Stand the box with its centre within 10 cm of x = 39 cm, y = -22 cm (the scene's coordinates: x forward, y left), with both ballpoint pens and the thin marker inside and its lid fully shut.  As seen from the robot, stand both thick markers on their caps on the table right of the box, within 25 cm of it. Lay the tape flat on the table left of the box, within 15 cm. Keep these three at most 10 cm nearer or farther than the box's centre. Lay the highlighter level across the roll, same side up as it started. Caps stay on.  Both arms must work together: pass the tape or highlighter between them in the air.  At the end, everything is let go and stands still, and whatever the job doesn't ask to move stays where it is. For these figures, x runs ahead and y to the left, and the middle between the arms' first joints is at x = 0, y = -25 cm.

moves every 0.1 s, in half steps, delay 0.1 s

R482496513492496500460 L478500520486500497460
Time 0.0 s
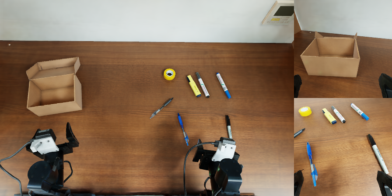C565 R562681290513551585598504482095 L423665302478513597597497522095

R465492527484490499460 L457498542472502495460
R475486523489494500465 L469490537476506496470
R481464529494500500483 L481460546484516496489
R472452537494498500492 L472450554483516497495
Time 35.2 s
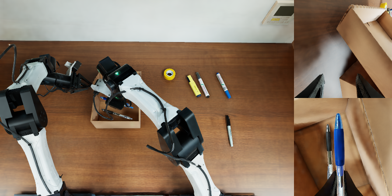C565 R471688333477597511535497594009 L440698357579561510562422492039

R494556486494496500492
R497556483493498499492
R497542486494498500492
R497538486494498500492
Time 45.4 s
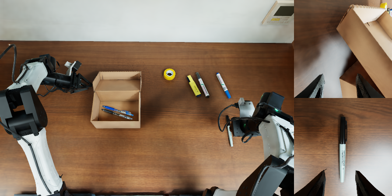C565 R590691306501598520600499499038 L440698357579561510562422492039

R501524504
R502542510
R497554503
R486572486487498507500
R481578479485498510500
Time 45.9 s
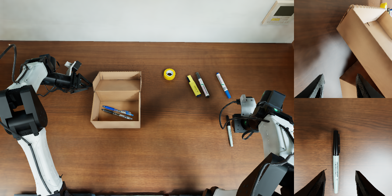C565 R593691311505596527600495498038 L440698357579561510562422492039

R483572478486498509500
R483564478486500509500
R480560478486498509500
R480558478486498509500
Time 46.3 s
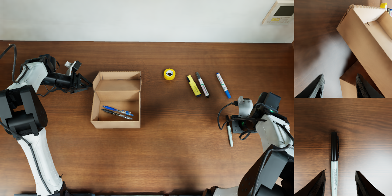C565 R594697312505596527600496498038 L440698357579561510562422492039

R480554475486498509500
R480554475486498509500
R480554475486498509500
R480552475486498509500
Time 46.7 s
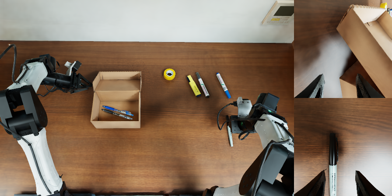C565 R594699313505596526600496498038 L440698357579561510562422492039

R478548473486498509500
R478542473487498507500
R478540473487500507500
R478540471487500507500
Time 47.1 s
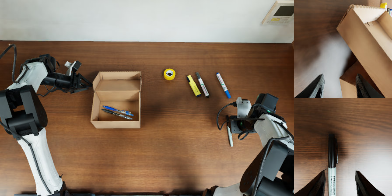C565 R594701313504596526600496498038 L440698357578561510562422492039

R480538472487500507500
R483532478490498507500
R490518490493500504500
R493508496
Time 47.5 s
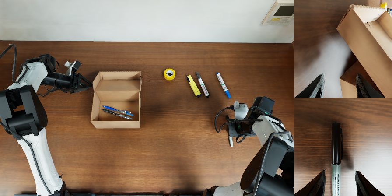C565 R592705310502598522600499499038 L440698357578561510562422492039

R496502499
hold
hold
hold
R499500499500500500461
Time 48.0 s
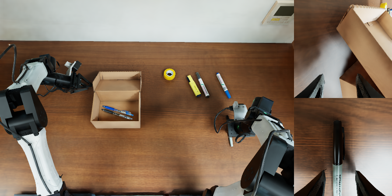C565 R592705309501598521600499499038 L440698357578561510562422492039

R499500499500500500461
R499500499500500500486
R499500499500500500490
R500500500500500500490
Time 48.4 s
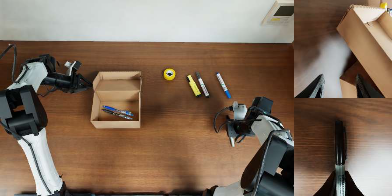C565 R592705309501598521600499499011 L440698357578561510562422492039

R500498500500500500490
R480460497500494500490
R460422498501488501490
R444412512507482498490
R447412543518478493490
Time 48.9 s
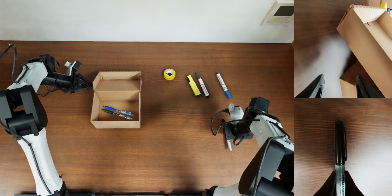C565 R585702305496599514600503503011 L440698357578561510562422492039

R441426549517478494490
R461446537514486497490
R461446534514486497490
R451440536514484497490
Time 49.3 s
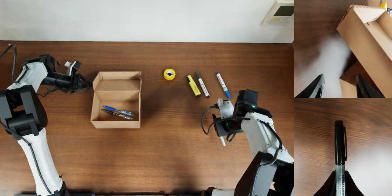C565 R575695308495599516599502516011 L440698357578561510562422492039

R437432542516480496490
R458442540517486497490
R458442537517488497490
R450440535514484497490
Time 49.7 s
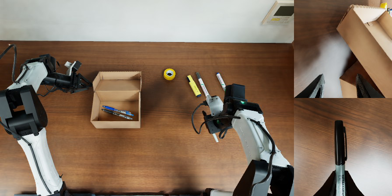C565 R565691310493598516596502527011 L440698357578561510562422492039

R433434538516480498490
R457440539516486498490
R455442537516488498490
R445440536514484500490
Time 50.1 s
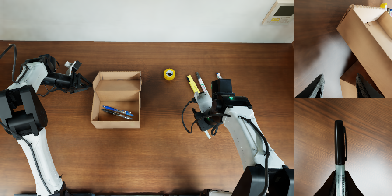C565 R555686312491598516592502538011 L440698357578561510562422492039

R430436538514480500490
R454446533514488500490
R452450532511488500490
R444452529508484500490
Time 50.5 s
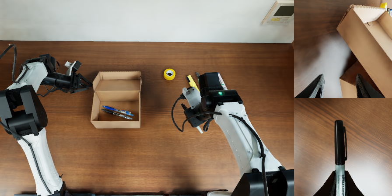C565 R545680314489598517588502548011 L440698357578561510562422492039

R428446536511480500490
R451458533511486500490
R451460530508486500490
R442456530507484498490
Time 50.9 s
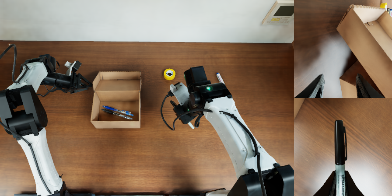C565 R535675316486598517582501557011 L440698357578561510562422492039

R425450533508480500490
R448458530510486501490
R448464530510486501490
R440466530508484500490
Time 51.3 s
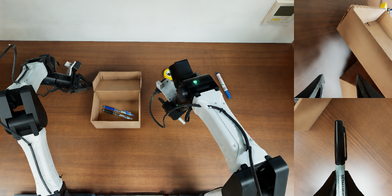C565 R524670318484597516575501566011 L440698357578561510562422492039

R420464534508478500490
R442470528508484500490
R444478529510484501490
R435482529507482501490
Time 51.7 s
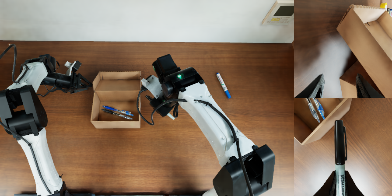C565 R513668320482597515568501573011 L440698357578561510562422492039

R418482532507476501490
R440484528507482501490
R440484528509482503490
R431482528509478503490
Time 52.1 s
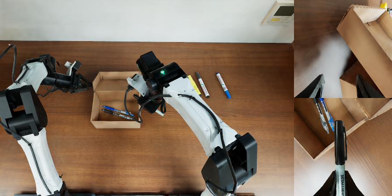C565 R503668323481597513561501579011 L440698357578561510562422492039

R413484529510472504490
R437488522509478503490
R437488522507480504490
R430484526507478504490
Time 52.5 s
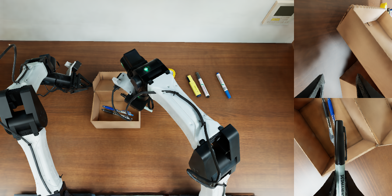C565 R492668325479597512552500586011 L440698357578561510562422492039

R410486529507472504490
R432490521507478504490
R435498521507478504490
R430502524507478504490
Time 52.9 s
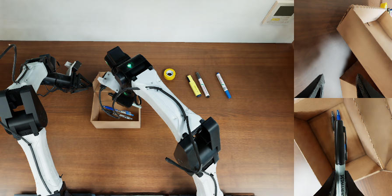C565 R481669327478597511542500591011 L440698357578561510562422492039

R439500522507480504490
R456526513503484503490
R473542513501488501490
R482558516501492501490
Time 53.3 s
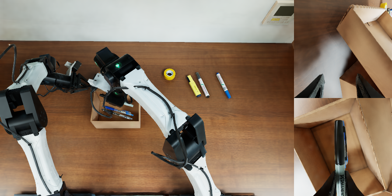C565 R473672329477597510535499594011 L440698357578561510562422492039

R490580507499494499490
R497592500496494496490
R499588499497496497490
R497560500
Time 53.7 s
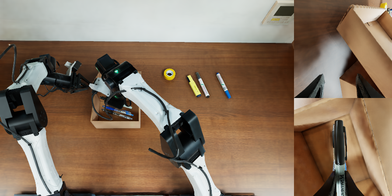C565 R471683330477597510534499594011 L440698357578561510562422492039

R499552499
R496544504
R497546503
R499542501
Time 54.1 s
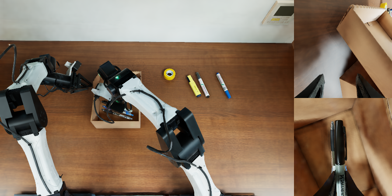C565 R471691330477597510534499594011 L440698357578561510562422492039

R499532501
R499528501
R496526504
R497528503
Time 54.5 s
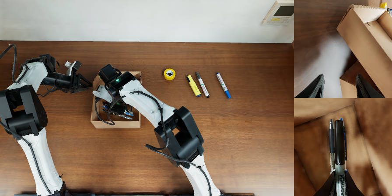C565 R471695330477597509534499594011 L440698357578561510562422492039

R497530503
R499530501
R497528503
R499522501
